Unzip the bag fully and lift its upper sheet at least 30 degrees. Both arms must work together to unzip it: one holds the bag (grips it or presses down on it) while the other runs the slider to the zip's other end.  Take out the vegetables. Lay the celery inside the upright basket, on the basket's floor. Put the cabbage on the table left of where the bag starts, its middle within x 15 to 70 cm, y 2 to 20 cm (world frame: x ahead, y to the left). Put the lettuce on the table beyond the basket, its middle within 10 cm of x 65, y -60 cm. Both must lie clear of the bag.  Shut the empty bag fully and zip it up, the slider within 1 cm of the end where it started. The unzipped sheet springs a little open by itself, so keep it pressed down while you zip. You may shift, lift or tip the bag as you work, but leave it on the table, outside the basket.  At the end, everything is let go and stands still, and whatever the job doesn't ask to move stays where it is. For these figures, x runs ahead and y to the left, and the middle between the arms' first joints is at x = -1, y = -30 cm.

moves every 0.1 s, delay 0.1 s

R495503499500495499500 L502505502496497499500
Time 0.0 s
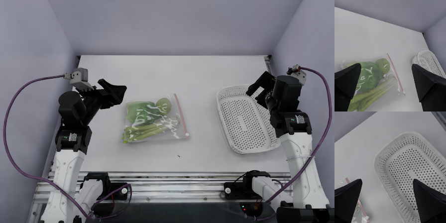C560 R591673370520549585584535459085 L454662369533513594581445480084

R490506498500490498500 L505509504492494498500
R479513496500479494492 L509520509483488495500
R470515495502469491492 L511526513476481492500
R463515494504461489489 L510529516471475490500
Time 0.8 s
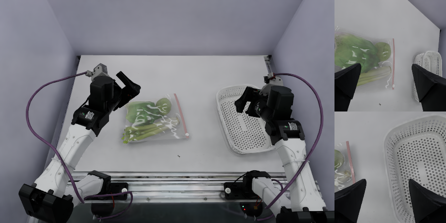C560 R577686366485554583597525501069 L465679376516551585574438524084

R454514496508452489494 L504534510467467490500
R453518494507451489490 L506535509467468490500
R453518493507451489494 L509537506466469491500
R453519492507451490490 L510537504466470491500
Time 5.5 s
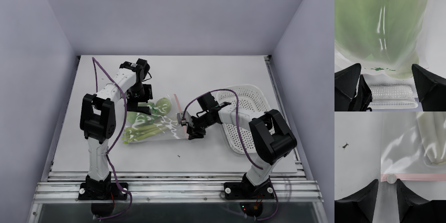C560 R526738353432572488486503599030 L479724384506600498503502600084

R499505505 L496540507501501507500
R499505505 L496541506500501507500
R499505505 L495542505500501507500
R500505505 L495542505500501507500
R499505505503500500500 L495542505500501507500
R499505505 L496541506500502507500
R499505505503500500470 L496541506500502507500
R500505505503500500470 L495542505500502507500
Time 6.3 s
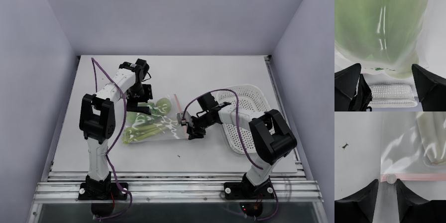C560 R526738354432572488486503599026 L479724384507600498503502600084

R500505504502500500478 L495542505500501507500
R501505502501500499486 L495542505500501508500
R501505502501500499486 L495542505500501508500
R501505502501500499486 L495542505500501508500
R501505502 L495542505500501508500
R501505502 L495542505500501508500
R501505502 L495542505500501508500
R501505502 L495542505500501508500
R502505501 L495542505500501508500
R501505501 L495542505500501508500
R501505501 L495542505500501508500
R502505501 L495542505500501508500
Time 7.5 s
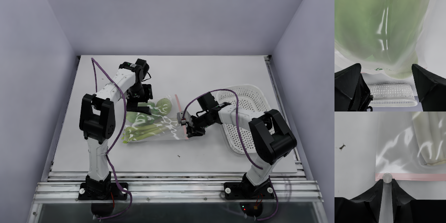C560 R525738355431572490486501599015 L479724384507600498503502600084

R498505496501503499490 L495542505500501508500
R495505490501505499490 L495542505500501508500
R490505481501509499490 L495542505500501508500
R486505475500512498490 L494542504500501508500
R482505474499514497490 L493542502499501509500
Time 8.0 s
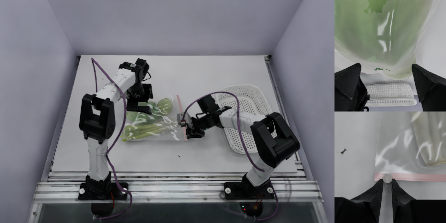C560 R523738351430571495493499600014 L480724386508600500503500600084

R480505477499516497490 L492543500498501509500
R482504482499515498490 L490543498497501510500
R483504484499512499490 L489544496496501511500
R488504490499508500490 L488544494495501512500
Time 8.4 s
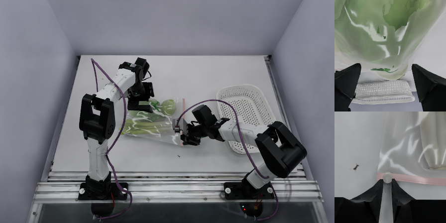C560 R519738345431572506508499600014 L481724388511599503503497600084

R492504493499504500490 L487544493495501512500
R494504495 L487544492494501512500
R496504496 L486544491494501512500
R496505497 L486544490494501513500
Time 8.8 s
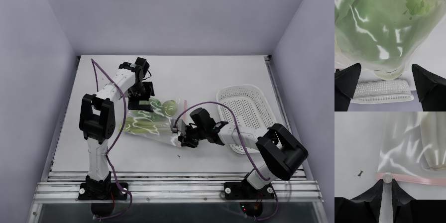C560 R517738344431572508512501599014 L482724388511599504502496600084

R497505497 L486544490494501513500
R497505497 L486544490494501513500
R497505497 L486544490493502513500
R498501502 L486544490494502513500
R500498506 L486544490494502513500
R502496517 L486544490493502513500
R503494527 L486544490493502513500
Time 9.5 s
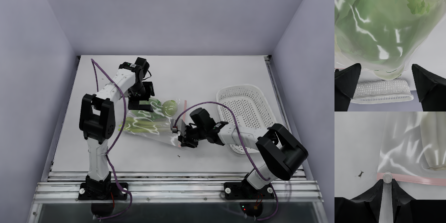C560 R517738344431572507512501599014 L482724388511599504502496600084

R503494539502497499490 L486544490494502513500
R504493553505498499490 L486544490494502513500
R505493565509500499490 L486544490493501513500
R505493577514502499490 L486544490493502513500
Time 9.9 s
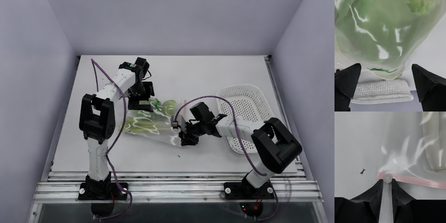C560 R518738345431572494507515599015 L482724388511599504502496600084

R505492588519503499490 L487544490493502512500
R505492597523504499490 L488544489493502512500
R505492607527505499490 L489544489493502512500
R504491614531505500490 L489544489493502512500
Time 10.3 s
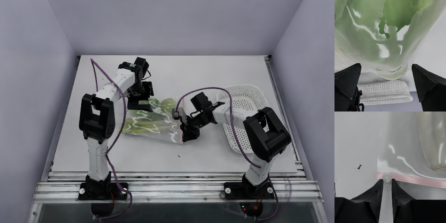C560 R520737353431571486507526596009 L481724389510599504502496600084

R505494596526501498500 L490543489494502512500
R506495569515499497500 L490543488493502512500
R506491564512498498500 L489543488493502512500
R500500500500500500500 L490543488493502512500
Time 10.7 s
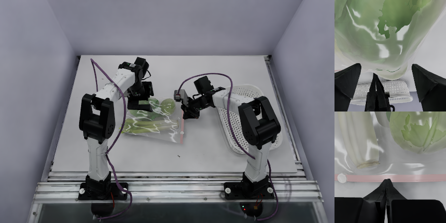C560 R521738379431572502512509599000 L481724389510599504502496600084

R500500500500500500500 L490543488493502511500
R501500491 L490543488493502511500
R496493503 L490543488493502511500
R497489509503500501500 L490543488493502511500
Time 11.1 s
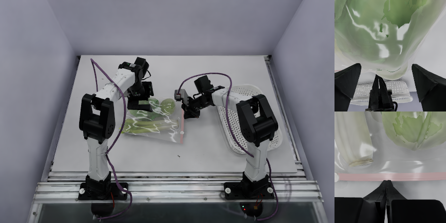C560 R522740379432573500512511599000 L481724389510599504502496600084

R498489509503501501500 L490543488493502511500
R498489510503501501500 L490543488493502511500
R498489510503501501530 L490543488493502511500
R498489509503500501530 L490543488493502511500
R498491507502500501526 L490543488493502511500
R498494504 L490543488493502511500
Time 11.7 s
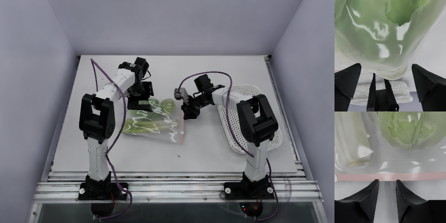C560 R522738381432573502512509599030 L481724389510599504502496600084

R499497501 L490543488493502511500
L490543488493502511500
L490543488493502511500
L490543489493502511500
L490543489493502511500
R501492499 L490543488493502511500
R503485499 L490543488493502511500
R503479493501500501500 L490543489493502511500
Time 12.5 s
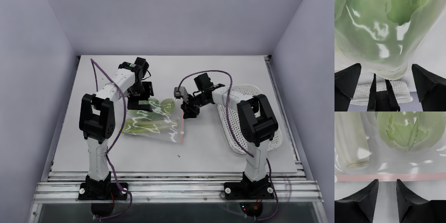C560 R522738381431573502512509599030 L481724389510599504502496600084

R503473486503500500500 L490543489493502511500
R499472468506501500500 L490543489493502511500
R497475451508503499500 L490543489493502511500
R494484443507504498500 L490543488493502511500
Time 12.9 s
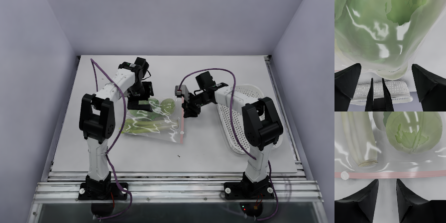C560 R521731377430571503511507599030 L481724389510599504502496600084

R492488451509505498500 L490543488493502511500
R496493473508507498500 L490543489493502511500
R500498486507508498500 L490543489493502511500
R503501499505508497500 L490543489493502511500
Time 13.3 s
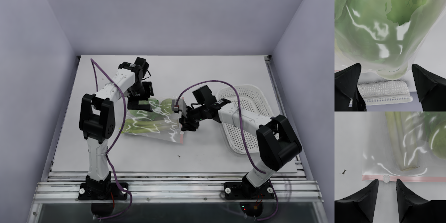C560 R517725359429570505509502600030 L481724389510599504502496600084

R506505503504507497500 L490543489493502511500
R507505505504506497500 L490543489494502511500
R506505504503504497500 L490543489493502511500
R506504503503504497500 L490543489493502511500
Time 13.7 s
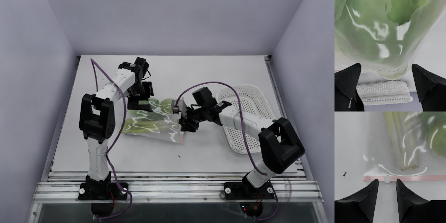C560 R517725359429570508513501599030 L481724389510599504502496600084

R506504503503504498500 L490543488493502511500
R505503502503503498500 L490543489493502511500
R503502501502502499500 L490543488493502511500
R500500502 L490543489493502511500
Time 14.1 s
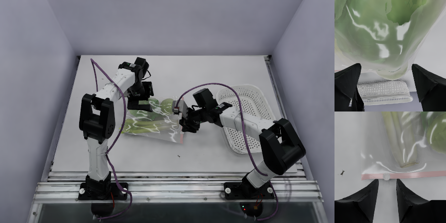C560 R519726359431572511515499599030 L481724389510599504502496600084

L490543489493502512500
L490543489493502511500
L490543489493502511500
L490543489494502511500
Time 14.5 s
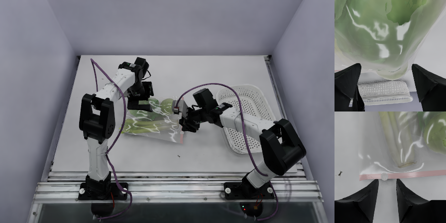C560 R519726360431572513516498599030 L481724389510599504502496600084

R501506497 L490543489493502511500
R501511496499499499500 L490543489493502511500
R502519494498499499500 L490543488493502511500
R502523494497499499500 L490543489493502511500
R501524496 L490543489494502511500
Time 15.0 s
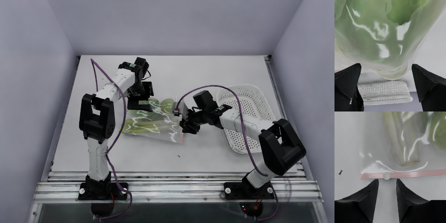C560 R519729358432572512516498599030 L481724389510599504502496600084

R500524497 L490543489493502511500
R499520499 L490543488493502512500
R499517500 L490543489493502512500
R498516500 L490543489493502511500
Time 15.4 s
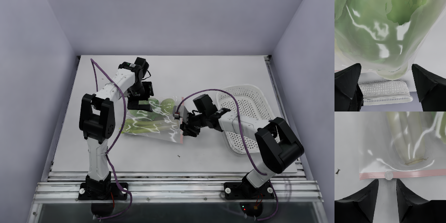C560 R520734357432572512516499599030 L481724389510599504502496600084

R499517500 L490543489493502511500
R499518499 L490543489494502511500
R500517499 L490543489494502511500
R499513499 L490543489493502512500
